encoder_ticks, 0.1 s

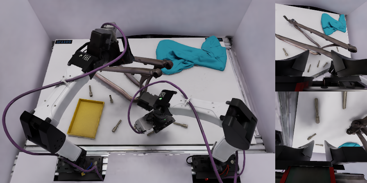R joints 59 94 68 -61 5 -63, 186 -88 90, 10 -1 -99, 84 53 8, 41. L joints -27 87 91 -39 0 -27, 379 97 295, 73 -37 -58, -17 -91 38, 86. Camera -176 24 953, 51 1 -86, 0 -100 -2
2716,3116,2817,1350,2105,1335,41,1744,3043,3080,1604,2053,1741,86

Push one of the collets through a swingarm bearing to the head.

2668,3031,2715,1385,2087,1400,42,1744,3043,3080,1604,2053,1741,86
